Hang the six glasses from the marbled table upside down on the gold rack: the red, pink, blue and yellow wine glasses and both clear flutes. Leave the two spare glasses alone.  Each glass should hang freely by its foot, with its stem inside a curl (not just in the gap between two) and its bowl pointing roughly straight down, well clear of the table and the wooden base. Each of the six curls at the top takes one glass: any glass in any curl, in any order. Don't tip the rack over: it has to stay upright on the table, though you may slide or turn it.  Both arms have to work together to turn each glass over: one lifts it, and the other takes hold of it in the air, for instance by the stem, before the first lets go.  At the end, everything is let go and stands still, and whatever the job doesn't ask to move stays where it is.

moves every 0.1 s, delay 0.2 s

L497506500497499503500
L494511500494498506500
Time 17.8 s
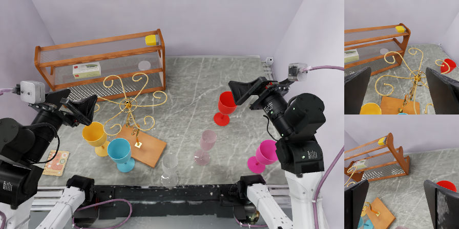C559 R550630357466499594585542531090 L437625342534490594591480465089

L489521500489496510500
L487526498486496512500
L487532494484498514500
L486538490482499515500
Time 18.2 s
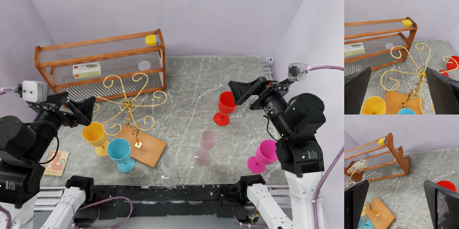C559 R550630357466499594585542531090 L434629343528499596594481472089

L493529490487502512500
L499531487487505511500
L502533486487507510500
L498534486488505510500
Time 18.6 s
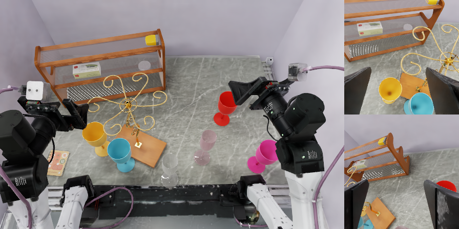C559 R550630357466499594585542531090 L426640343518518597598487485089

L495540486487503510500
L498545486487505509500
L501545485487506508500
L500545485488506508500
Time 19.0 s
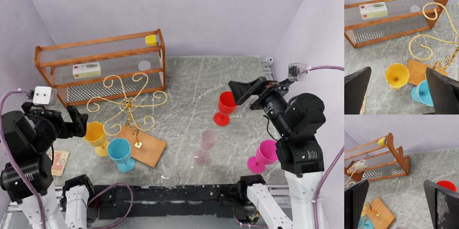C559 R550630357466499594585542531090 L424650340515532594599493487089

L499544486489506508500
L499543488490506507500
L501543488490507506500
L502543489491508506500
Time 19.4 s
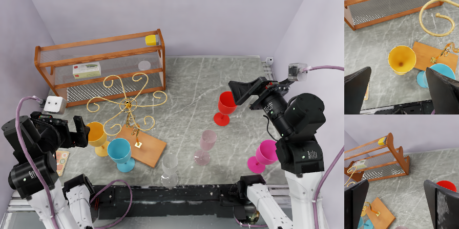C559 R550630357466499594585542531090 L421666336512547587599497488089

L502541490491509505500
L501542491491509505500
L501542492492509504500
L503540493493510504500
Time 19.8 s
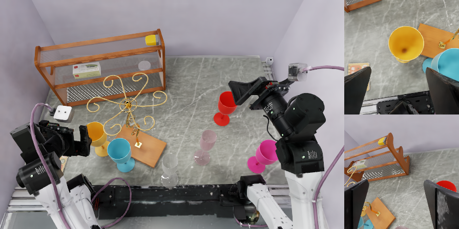C559 R550630357466499594585542531090 L419678334512557581599500485089

L504541494493511503500
L504538497494512503500
L504536498494512503500
L503522500498509503500
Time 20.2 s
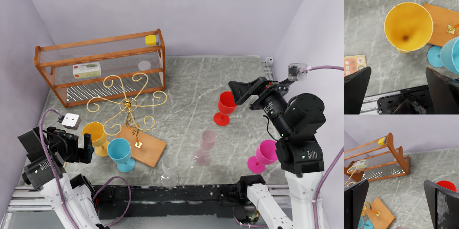C559 R550630357466499594585542531090 L419692332516566574598500480089

L502514507500511504500
L502509513502512504500
L502511515501513503500
L501511515500511502500
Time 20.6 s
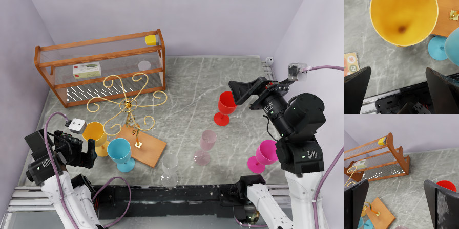C559 R550630357466499594585542531090 L420701331521570568596498472089

L499507512501508502500
L500502512502507502500
L501499512503507502500
L502498513503508502500
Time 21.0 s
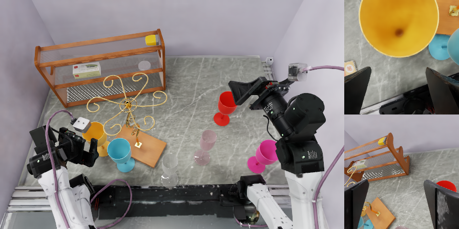C559 R550630357466499594585542531090 L420705334526572564593498464089

L502498513502507501500
L502498513502507501500
L502498511503506502500
L501497508503505502500
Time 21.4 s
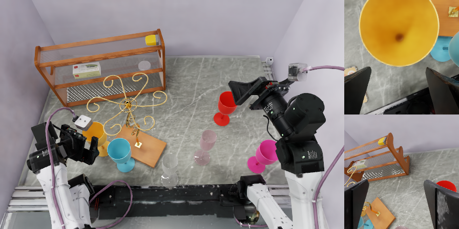C559 R550630357466499594585542531090 L421705337529572563591498460089

L501496506503503502500
L500497504503503501500
L501497503502503501500
L501497503502502501500
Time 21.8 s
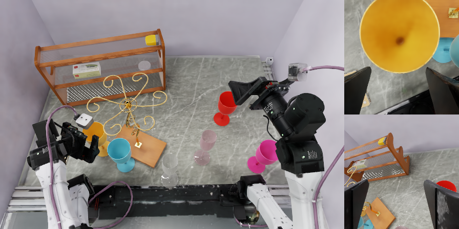C559 R550630357466499594585542531090 L421705338530572563590499457089

L502497503
L501497502
L501498502
hold
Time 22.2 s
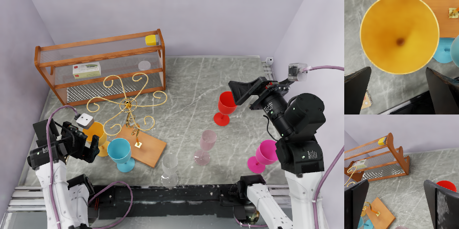C559 R550630357466499594585542531090 L421705339531571563590500456089

hold
hold
hold
hold
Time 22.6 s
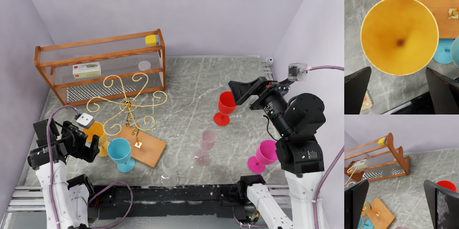C559 R550630357466499594585542531090 L421705339531571563589501455089

L501496505501502500500
L502493510502504500500
L503493513502505500500
L504492515503506500500
L505493515503507500500
L505493514503507500500
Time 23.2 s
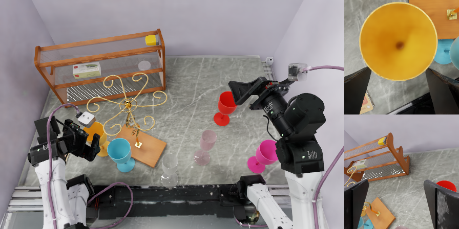C559 R550630357466499594585542531090 L422705341533571561588500452089

L506493514503506500500
L506493514503506500500
L506492513504506500500
L504492513503505500500
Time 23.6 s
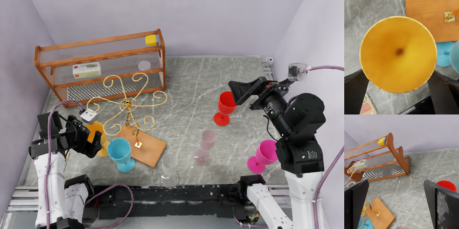C559 R550630357466499594585542531090 L424705344537572559585500447089

L504492512503504500500
L505493511503504500500
L505493511503504500500
L505493510503504500500
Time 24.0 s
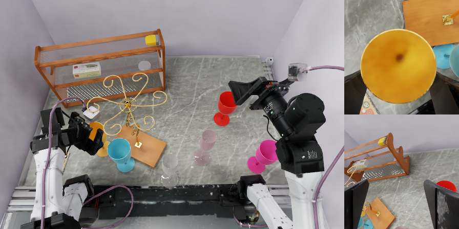C559 R550630357466499594585542531090 L425705347540571557582500442089

L504493510503504500500
L504493509503503500500
L504496506502502500500
L503498504501502500500
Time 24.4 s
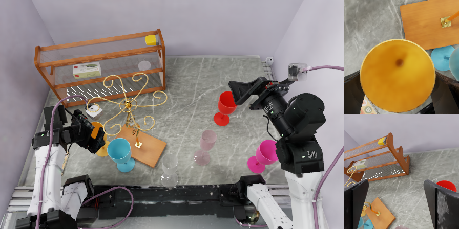C559 R550630357466499594585542531090 L427705349542571556579500439089

L502499503
hold
hold
hold
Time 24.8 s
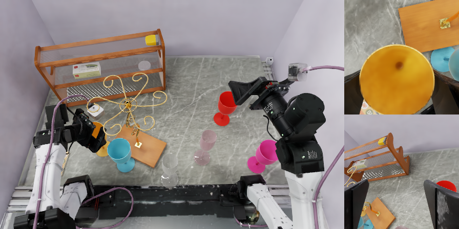C559 R550630357466499594585542531090 L428705350543571555578501438089

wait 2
R498495501500499503500 L500499500500500500491
R495490502500498506500 L500498500500500500491
R493489503498497510500 L500498500500500500480
R491486503498497512500 L500498500500500500486
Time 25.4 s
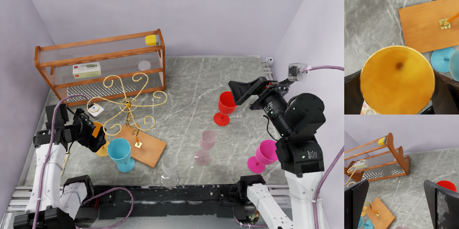C559 R550630357466499594585542531090 L428705350543571556578501438084

R490482502498496515500 L492497500499495499487
R489478500498496517500 L484495499499491499487
R488475500498495518500 L476491500498486498490
R487474500498495519500 L472488501498483497490
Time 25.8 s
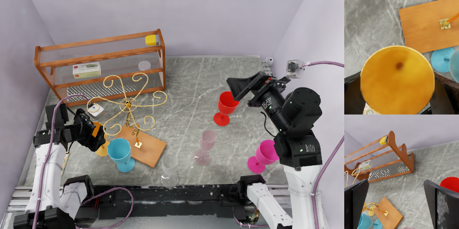C559 R548631360465503594579554528090 L427704350543571556579501439081

R487474500498495519500 L476480511498483494490
R487475500498495519500 L482475519498484490490
R489476498500495515500 L490480517498489490490
R489475497501495514500 L495479521499490487490
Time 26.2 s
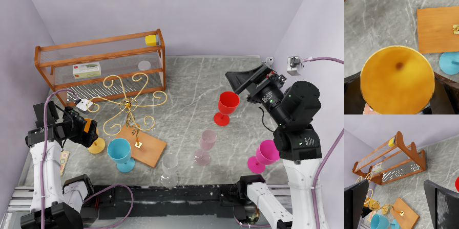C559 R546629362463504593569568524090 L418699354534570563588499453081

R489475497501495514500 L499478525499490484490
R490475497502496513500 L500474527501491485490
R491476497501496513500 L502470532502491483490
R491477498501496513500 L506470533502492482490
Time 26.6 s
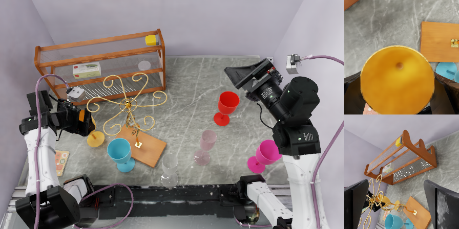C559 R544627363461504592561576522090 L417695359535569563591490460081

R492477498501496513500 L508469533502492481490
R492477498501496513500 L510466535502492481490
R492477498500496513500 L513464535502493480490
R493477498500497513500 L515464533502494480490
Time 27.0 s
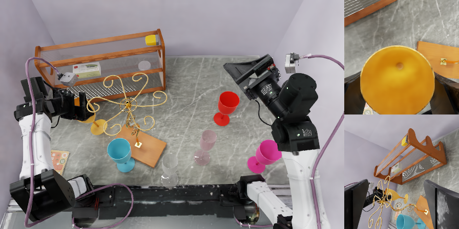C559 R543627365460505591552583519090 L416687369538564566592477469081

R493476498500497513500 L516462533502493480490
R492476497501497513500 L517462532502493480490
R492476497501496513500 L518462530502493480490
R491477498501496513500 L519460530502493480490
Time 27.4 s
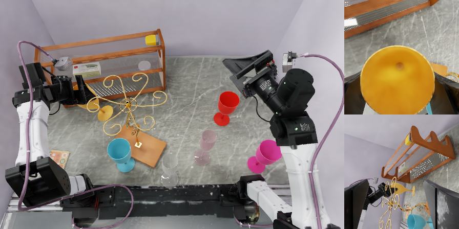C559 R541626367459506591542590513090 L420677381543557570589461477081

R492477499500496513500 L520459528501493480490
R492477499500497513500 L521459527501493480490
R491476498501496513500 L524458525502494480490
R490476498501496514500 L526458522502494480490
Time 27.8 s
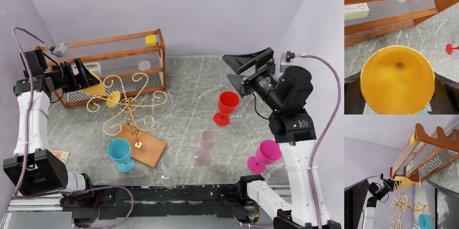C559 R540625369457507590533594509090 L424668388546551573584449482081

R490476498501496514500 L527458521502494480490
R488477499500496514500 L529457519502494480490
R487478500500495514500 L530457517501494481490
R488478500500496513500 L526461514501494483490
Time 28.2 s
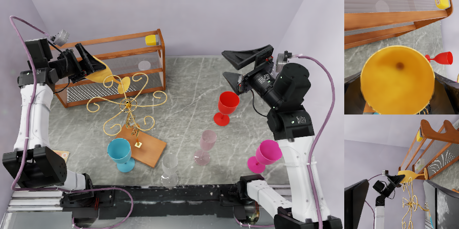C559 R538624370455506589520598504090 L434657395552541575573433486081

R489478501501496512500 L526461512501493483490
R488479500501496512500 L526462509501492483490
R489478499502497510500 L522467508501492485490
R489480499502497510500 L525465505502493485490
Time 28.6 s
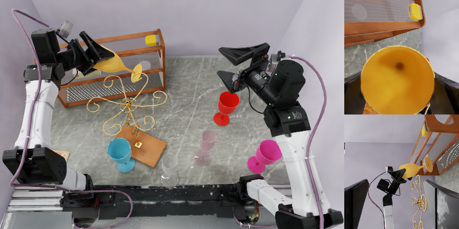C559 R535624372452507588511599499090 L443648397555535576563423489081

R490481500502498509500 L526462502502492484490
R493481500503499507500 L521465501503493486490
R497482499504500505500 L524462496504493485490
R499483498505500504500 L524459492504493484490
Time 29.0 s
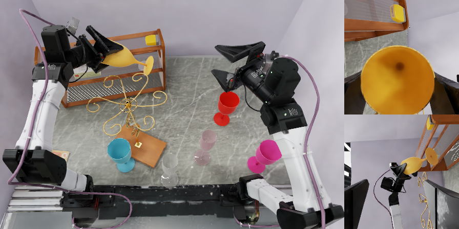C559 R531623373449506586504600495090 L452643398557530576553415494081

R500482497505500503500 L526456489505493483490
R500483497505500503500 L530457484504493482490
R501484497505500502500 L529460484503493481490
R501485496505500502500 L530464484502493480490
